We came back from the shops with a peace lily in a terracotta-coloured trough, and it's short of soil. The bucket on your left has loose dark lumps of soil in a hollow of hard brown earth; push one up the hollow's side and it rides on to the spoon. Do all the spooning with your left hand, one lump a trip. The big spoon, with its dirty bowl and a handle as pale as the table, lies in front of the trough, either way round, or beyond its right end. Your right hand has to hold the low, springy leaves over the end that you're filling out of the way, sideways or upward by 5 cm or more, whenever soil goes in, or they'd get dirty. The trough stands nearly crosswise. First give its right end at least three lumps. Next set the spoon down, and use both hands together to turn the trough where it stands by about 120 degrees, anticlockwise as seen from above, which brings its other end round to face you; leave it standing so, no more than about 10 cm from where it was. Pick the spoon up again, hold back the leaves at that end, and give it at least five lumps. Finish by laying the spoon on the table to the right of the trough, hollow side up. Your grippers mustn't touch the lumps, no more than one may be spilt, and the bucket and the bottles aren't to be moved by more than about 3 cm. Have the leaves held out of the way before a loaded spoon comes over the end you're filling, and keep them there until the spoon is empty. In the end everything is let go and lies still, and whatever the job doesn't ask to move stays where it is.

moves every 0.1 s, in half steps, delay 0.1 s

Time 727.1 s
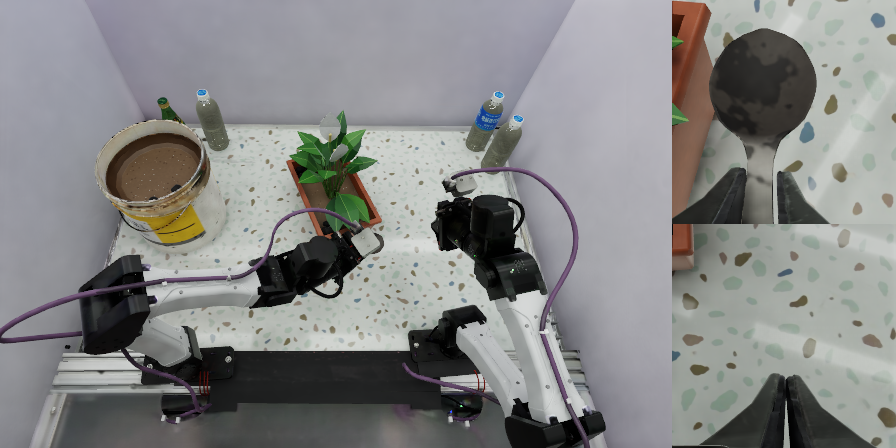C559 R559685363472552581595502532000 L518698351569537562559521422011

R533380544534506506500 L578450544503476470490
R529382544534502502500 L572458541503476470490
R535382545533504498500 L573456545503474470490
R556372552533512496500 L588456556503470468490
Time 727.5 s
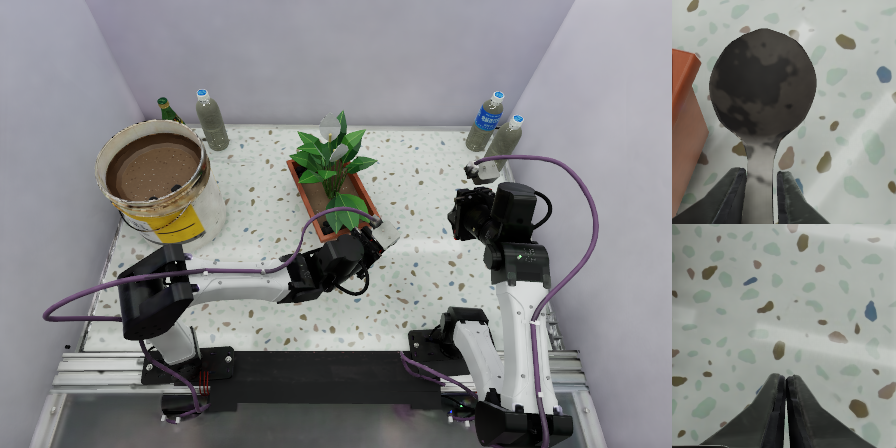C559 R567680366478552582597505522000 L529701356564535568566518428011

R545380548534508494500 L573458545503476470490
R545384548534506494500 L567466546503474472490
R549384547532508491500 L564468552503472472490
R566372554532514489500 L581466562505468470490
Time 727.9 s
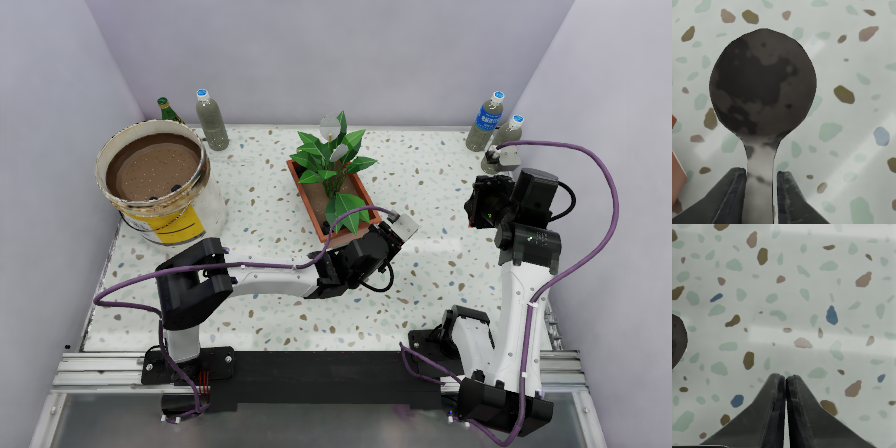C559 R575675369486553584599506513000 L539703362559532574574516434011

R550382549533510487500 L565466550505474472490
R546388549533508487500 L554476552504470476490
R547392545531508487500 L547480557504468476490
R559380547533514485500 L559480571506462475490
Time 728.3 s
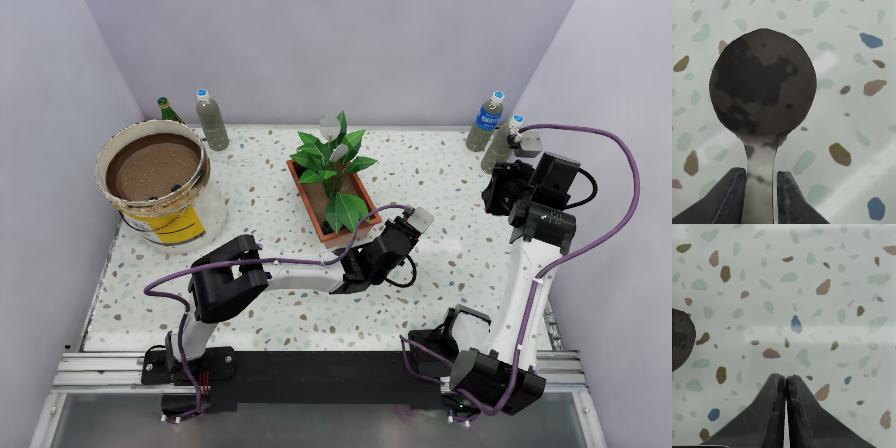C559 R584671373493555583600507503000 L548706369552529580581513443011

R546382542533508483500 L543484556503470480490
R538392539533506483500 L531498558503466484490
R536398537531506483500 L521502565502462486490
R542396538531508483500 L526500575505460485490
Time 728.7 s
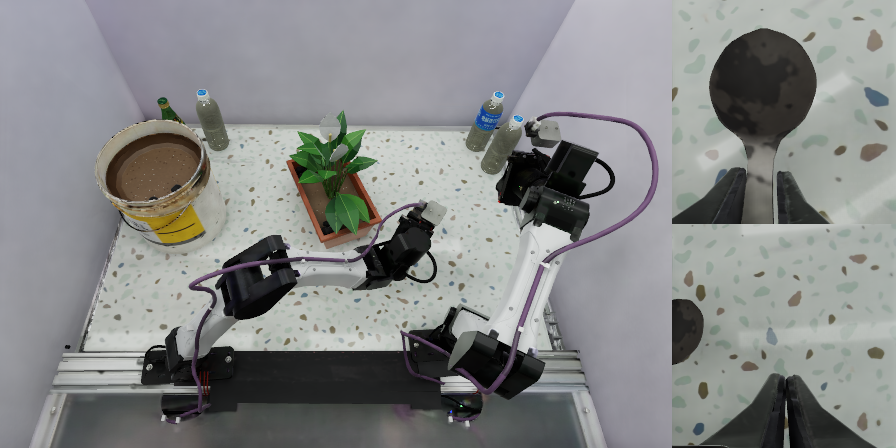C559 R591666376499555583600507497000 L556709376544525586588510453011

R532400536531504483500 L521516581504458487490
R523406532531502483500 L506532584503456492490
R514410527531500483500 L497528577503460492490
R512410526532498481500 L491532565503466494490
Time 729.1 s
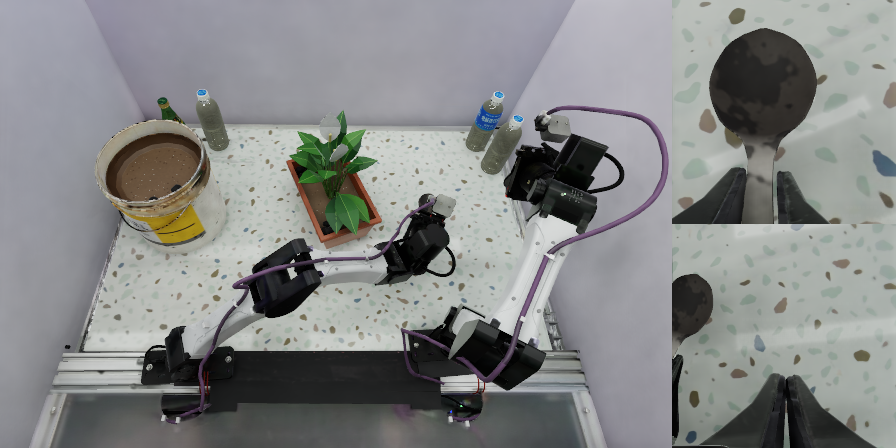C559 R594665377502555583600507493000 L562716385531521593594508467011

R512410526532498481500 L487536553503470494490
R512412526532498481500 L489536539503476492490
R512418526529498483500 L491534529504482490490
R510436524525500486500 L488524520501486492490
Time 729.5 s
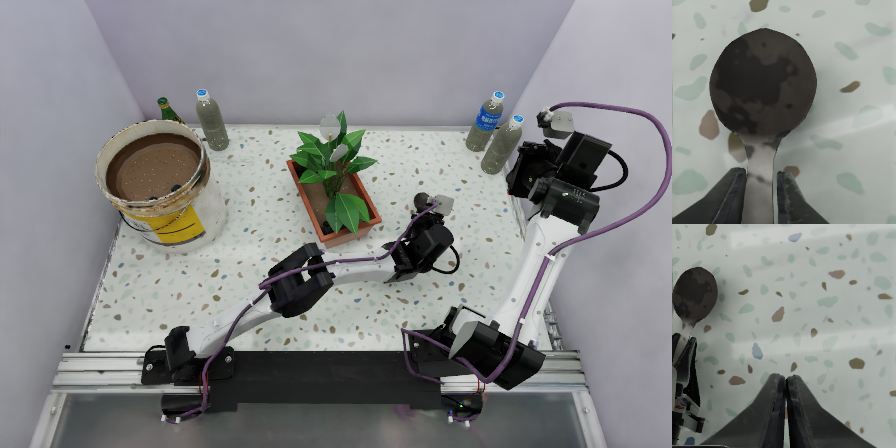C559 R594660378503552585600505494000 L563726391521521595597510476011

R508454522520500489500 L492508521504488489490
R505470517514500492500 L494496521505488485490
R506480511509500493500 L494488521505488485490
R503488507507500497500 L495496519504490487490
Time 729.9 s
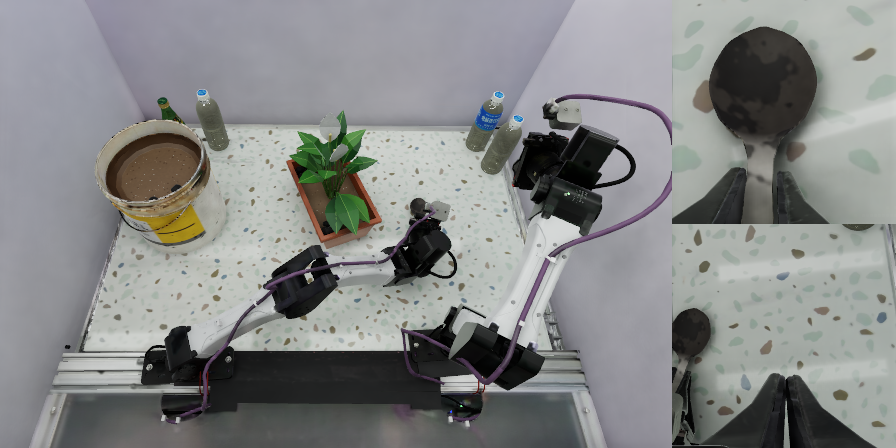C559 R596655380505545589600501494000 L562731391520522596597511478011

R502494502 L495502519504490489490
L493506517504492490490
L493510517501492492490
R498504498 L491514515501492494490
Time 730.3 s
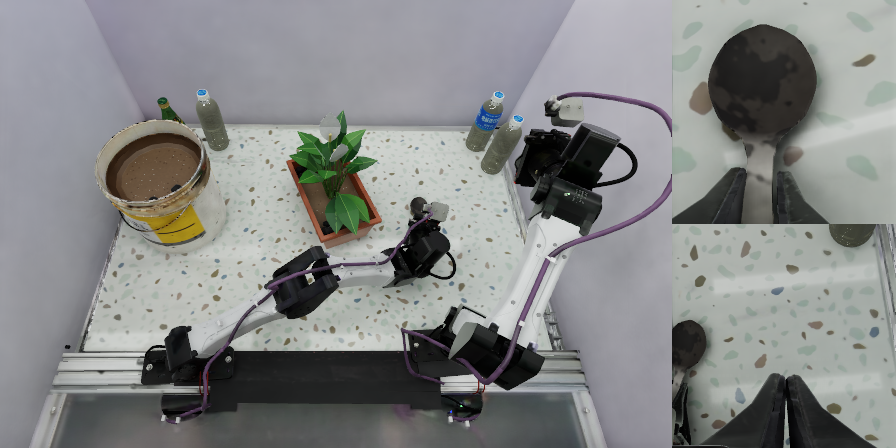C559 R596653381506543590600500494000 L562732392519520596597508479011

R498504498 L491520515501492496490
R498506498 L491520515501492496490
R498506498 L489516514498494498490
R498506498 L490516512498494498490
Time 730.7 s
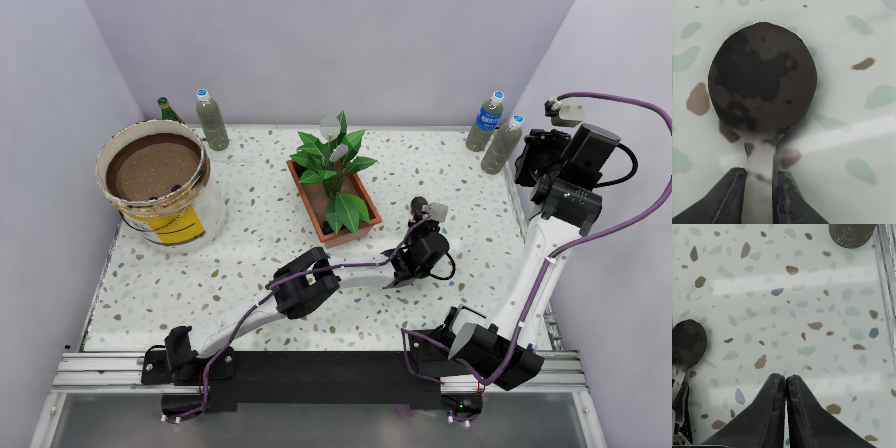C559 R596653381506542590600500494000 L562732392519518596598506480011

R498506498 L490516512498494500490
R498506500 L490518512498494500490
R496506499 L490518512498494500534
R496506499 L490516512498494500534
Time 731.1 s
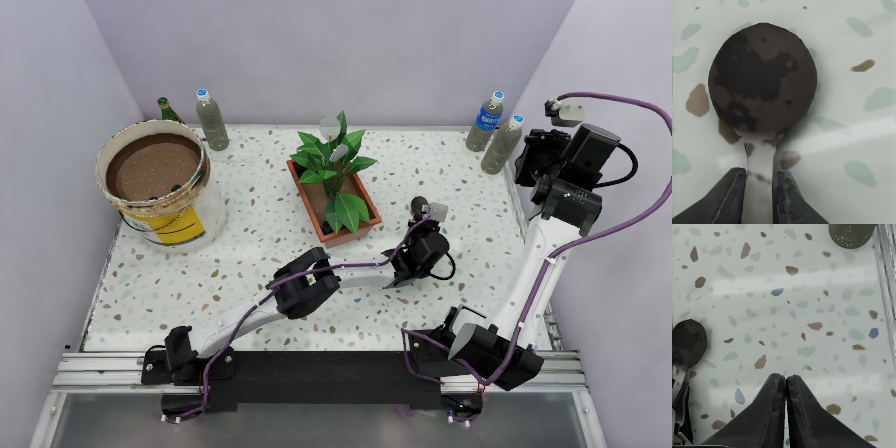C559 R596653381506542590600500494000 L563732392519518597598506480013

R498506498 L488516510498496502530
R500506498 L491516505
R498506498 L493516503
R498506500 L494516501
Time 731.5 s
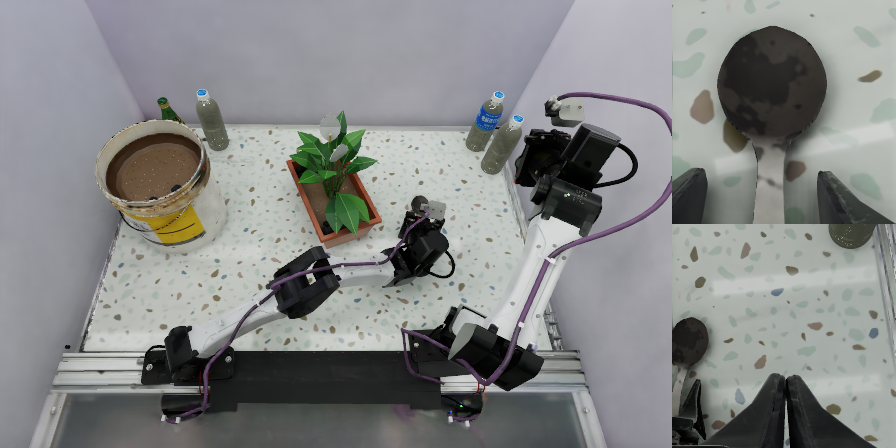C559 R596653381506542590600500494000 L562732393518518597598504482044

R496506499 L494516501
R498504500 L492516501497500506500
R498504500 L492516501497500506500
L492516499497500506500
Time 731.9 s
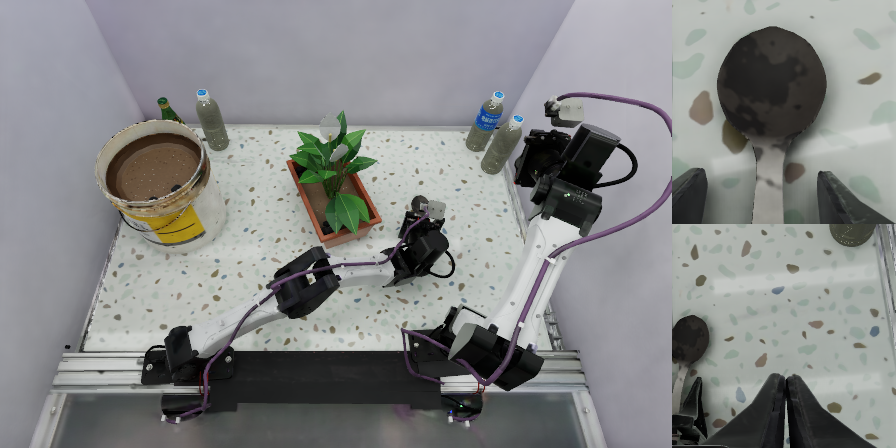C559 R596653381505543590600500494000 L562732394517517597598503482044

L494514499499500506500
L494516499499500508500
L494514499499500508500
L494514499499500506500
L494514499499500506500
R502502500500500500540 L494488499499500506500
R502502500500500500540 L494460499499500506500
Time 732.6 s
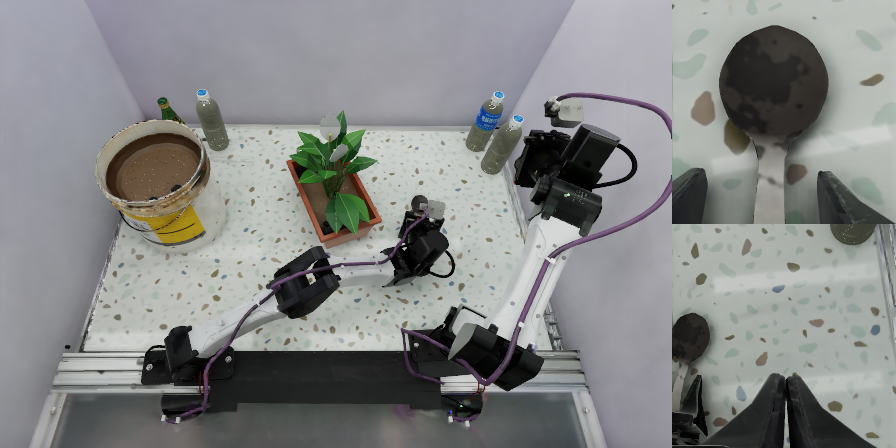C559 R596653381505543590600500494004 L562732394517517597598503482044

R500500500500500500540 L494432497497500506500
R500498500500500500540 L495404495497502506500
R500498500500500500540 L497378493
R502498500500500498530 L495350483503504496500
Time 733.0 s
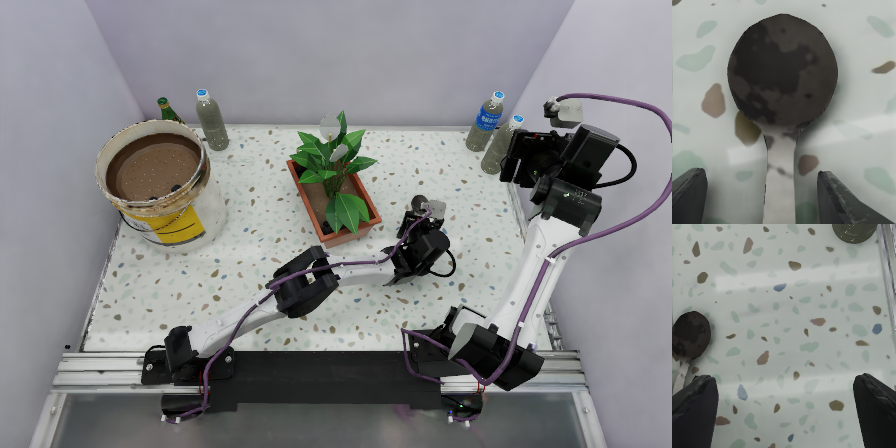C559 R596654381505543590600500494067 L560733393515521596598509482044

R500498500500500500508 L503352484506506489500
L511356486507506481500
L512340476510508477500
L516358476510508477500
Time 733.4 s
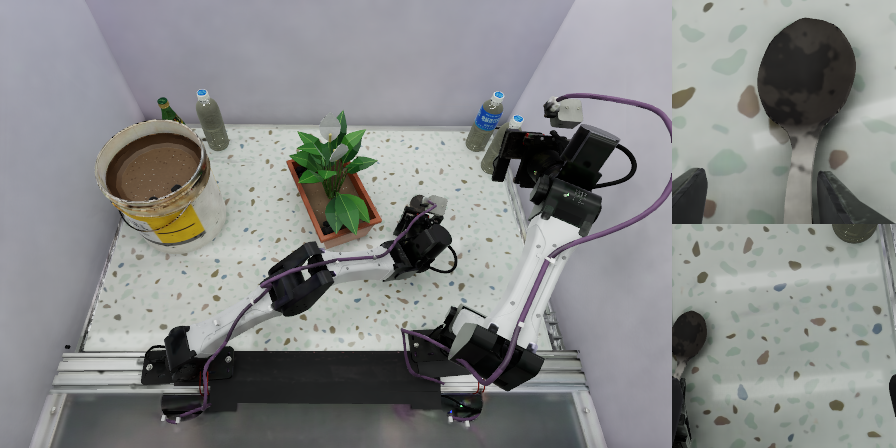C559 R596654381505543590600500494085 L557728392514525596597514482044

L510344463510512479500
L517348470510510475500
L519360473510510475500
L526366478511510473500
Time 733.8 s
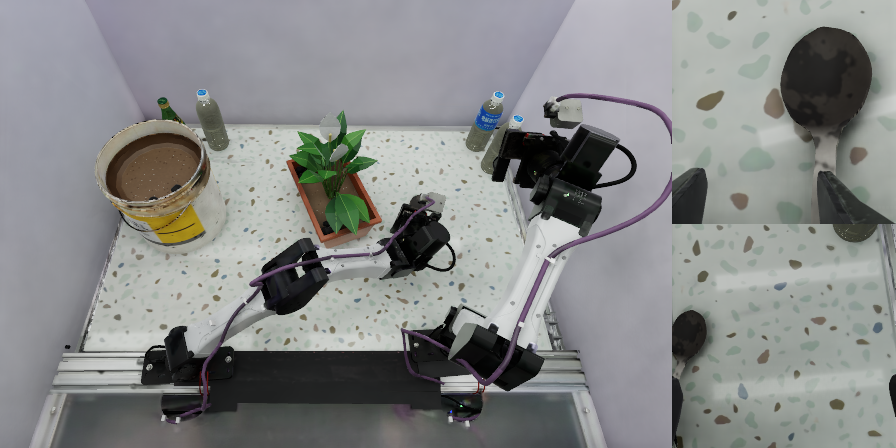C559 R596654381505544590600501494085 L555723391514525596597515482044

L516366456508514477500
L507356436508520477500
L510352439510518475500
L524346455511516469500
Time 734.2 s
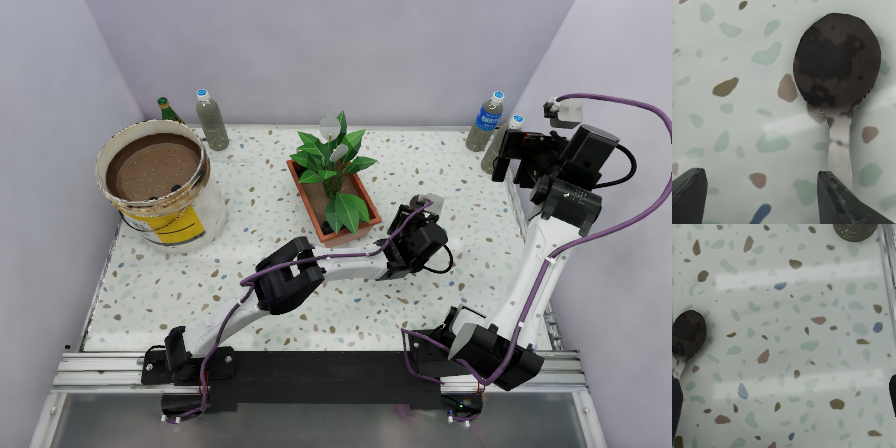C559 R596654381505544590600501494085 L552722387516528595596519479044

L536354478514512464500
L521364463511514469500
L515374460511514471500
R500496500 L504356442511518471500
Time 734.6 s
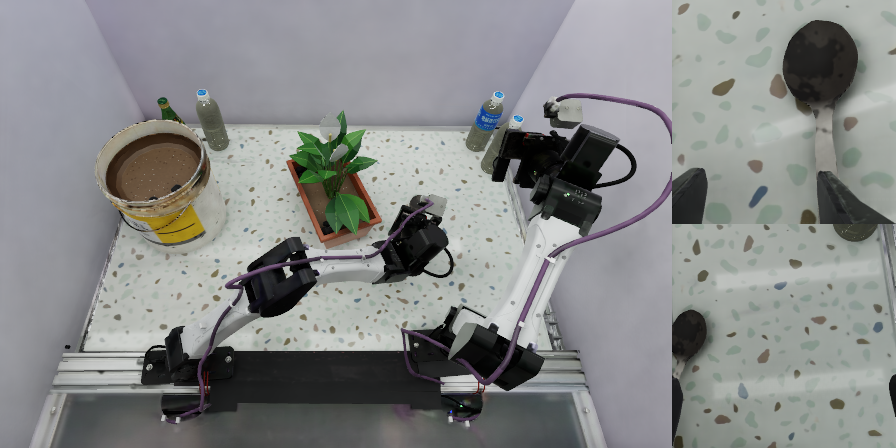C559 R596654381505544590600501494085 L552717383519527594595517476044

R500496500 L516348454512516467500
L523354461512514466500
L520348453512516466500
L506354438509520469500
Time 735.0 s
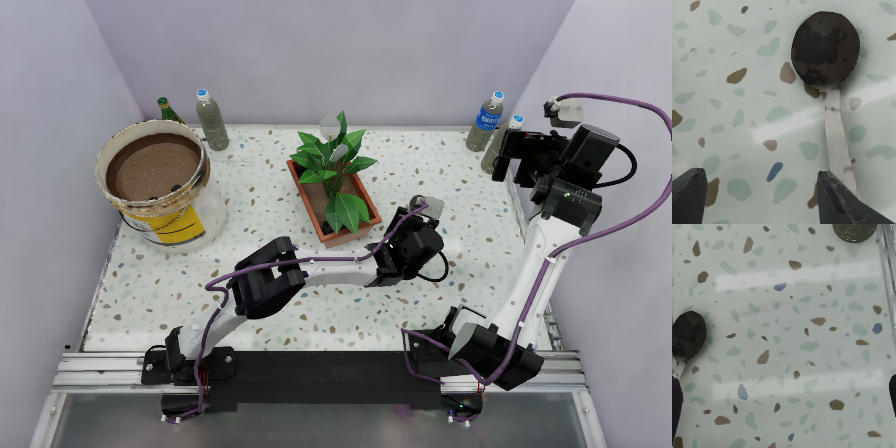C559 R596653381505543590600500494085 L550711379523527594595516472044

L504364442509518471500
L516362454510516467500
L523370470512512467500
L513380460509514471500
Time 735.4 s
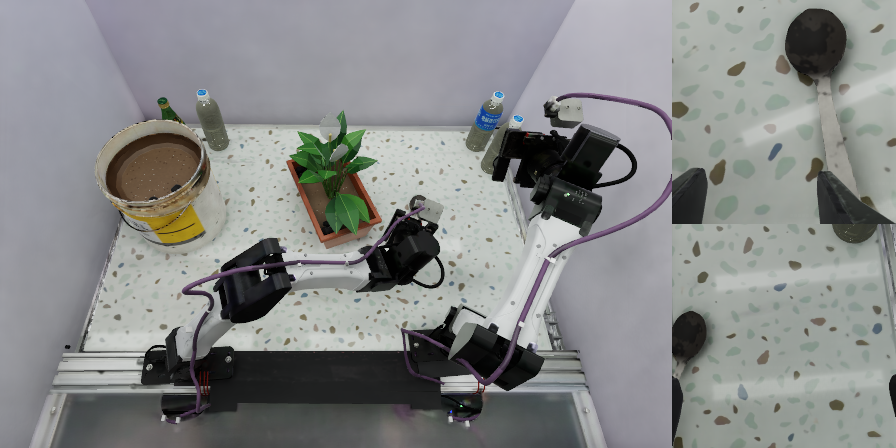C559 R596653381505543590600500494085 L548705373528527592593515468044

L505380446509516473500
L498368441509518473500
L506364450509516469500
L510366455509516469500
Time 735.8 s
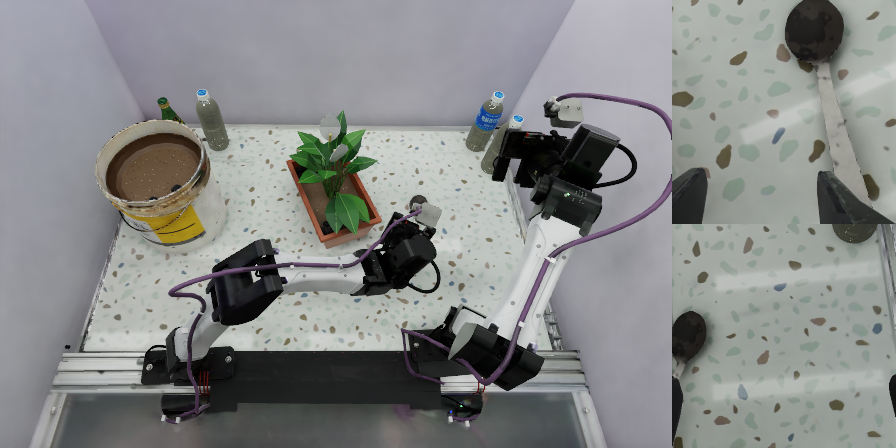C559 R596653381505543590600500494085 L546703369530527591592516465044

L508384463507512473500
L505398460506512477500
L505398460506512477500
L503398458506514477500
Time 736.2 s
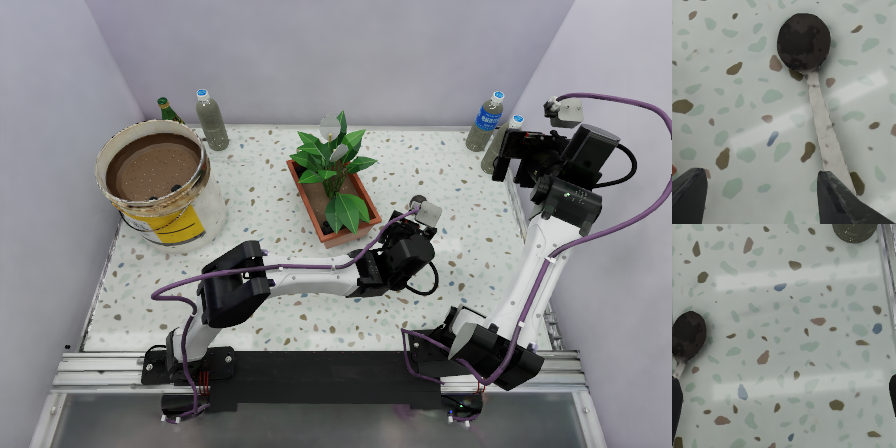C559 R596653381505543590600500494085 L546698367533526591592514463044

L503396460506514475500
L502396464506512475500
L504398464506512475500
L506400466506512477500
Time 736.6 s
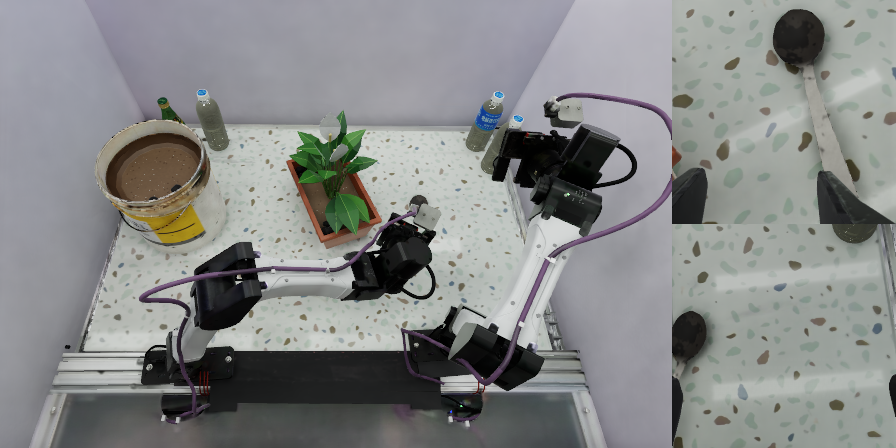C559 R596653381505543590600500494085 L545696364535526590591513461044

L505406468506510477500
L507410473506510479500
L506414475506510479500
L506414477506508479500
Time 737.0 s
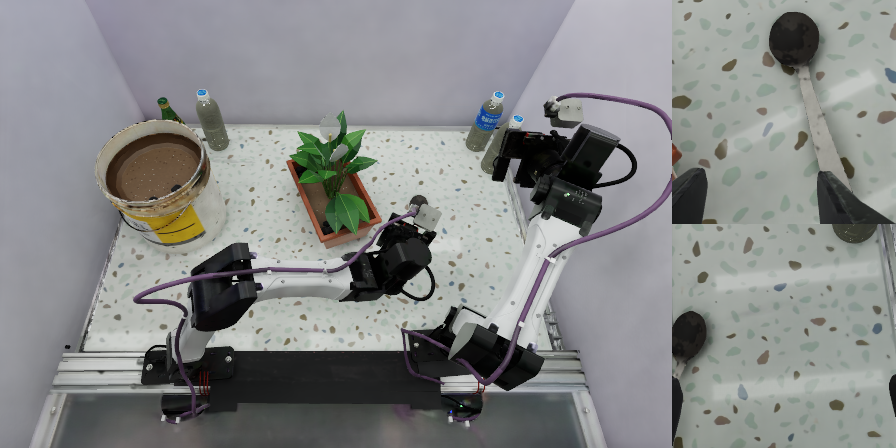C559 R596653381505543590600500494085 L545695363536526590591513460044

L506414477506508477500
L506414477506508477500
L506416479506508477500
L506426487506506479500
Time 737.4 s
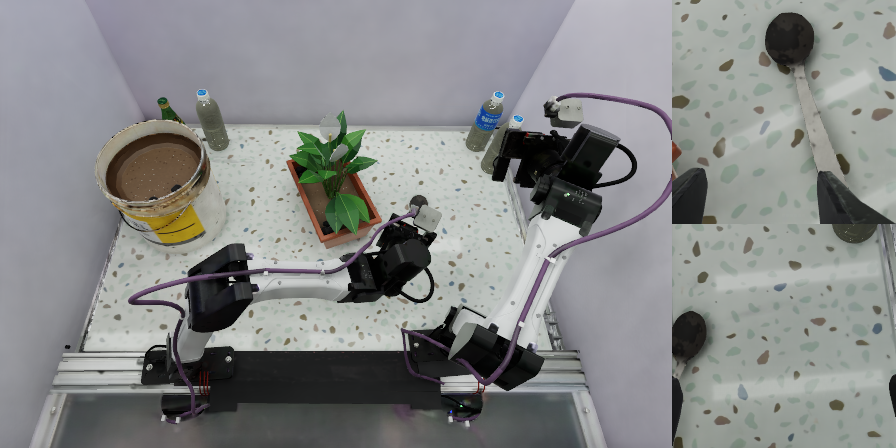C559 R596653381505543590600500494085 L545692361538525589590512458044

L505450497505502485500
L504480503503500492500
L504504503
L502512502
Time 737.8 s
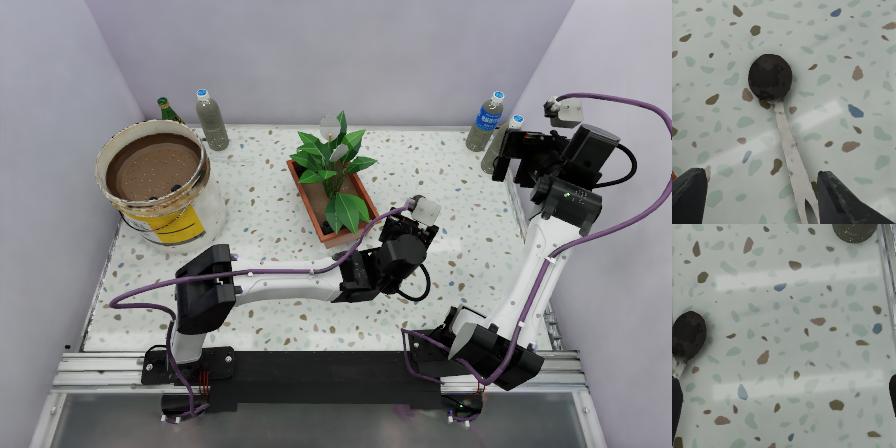C559 R596653381505543590600500494085 L546682360542519589590504456044

L502514502
L500514502
L500514502
L500514500
L500514500
L500514500
L500512502
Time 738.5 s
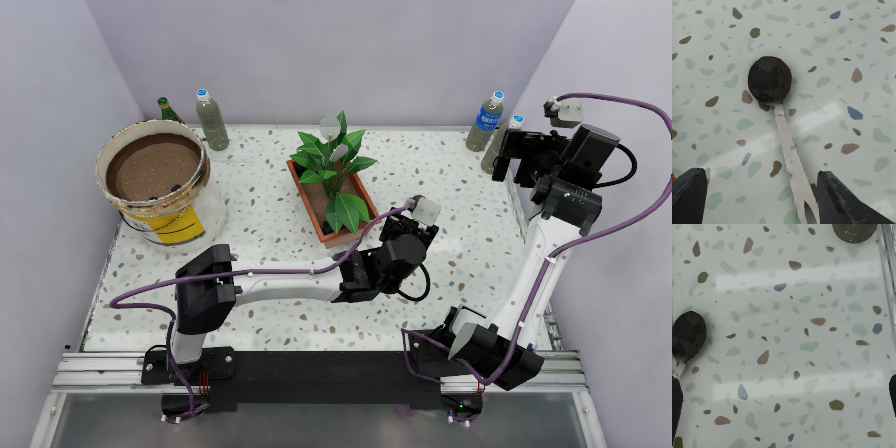C559 R596653381505543590600500494085 L546682360542518589590504456044

L502510500
L502510500
L500506500
hold
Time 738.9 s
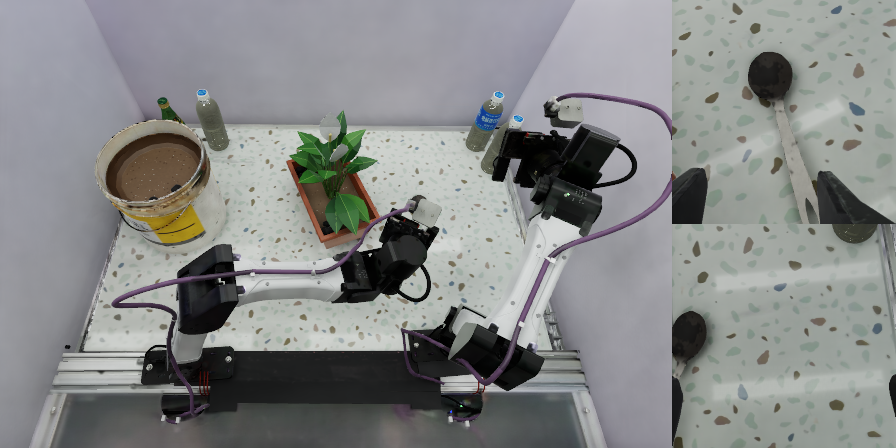C559 R596653381505543590600500494085 L546684360542519589590505456044

hold
hold
hold
hold
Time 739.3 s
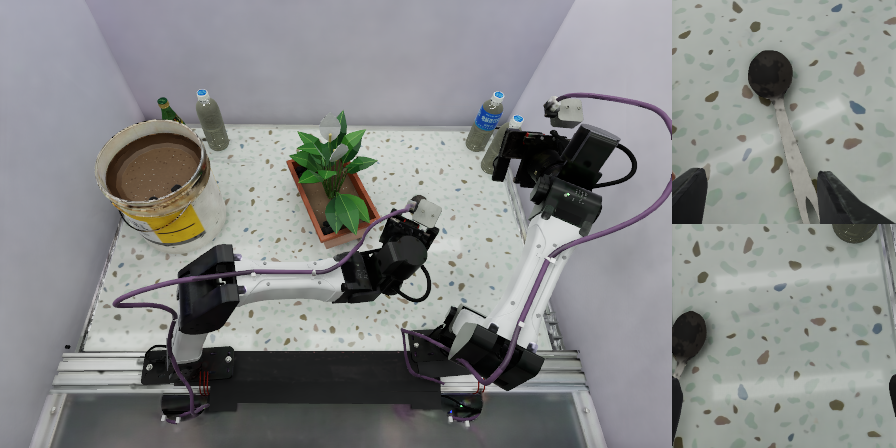C559 R596653381505543590600500494085 L546684360542519589590506456044

hold
hold
hold
hold
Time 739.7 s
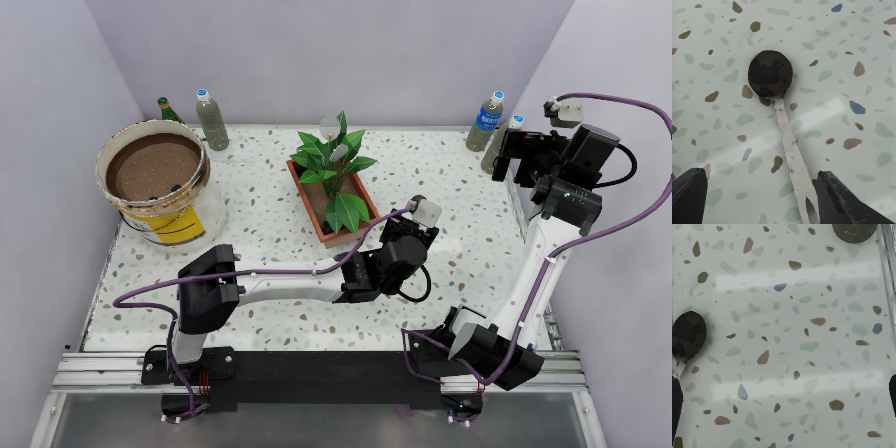C559 R596653381505543590600500494085 L546684360542519589590506456044

hold
hold
hold
hold
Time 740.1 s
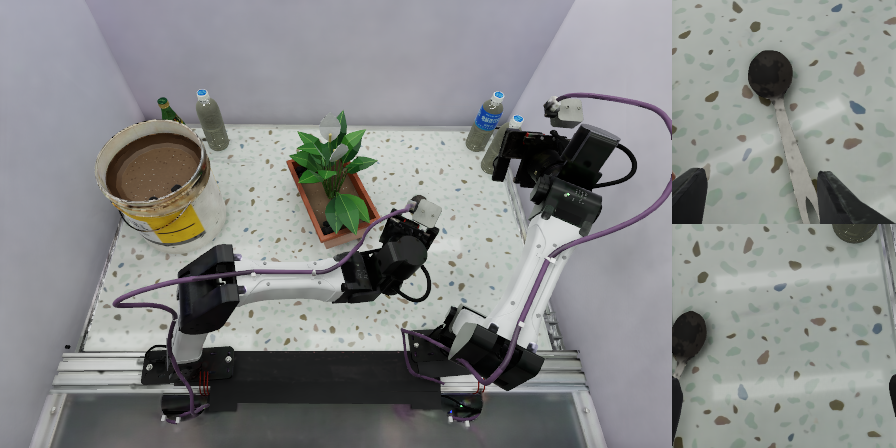C559 R596653381505543590600500494085 L546684360542519589590506456044

done
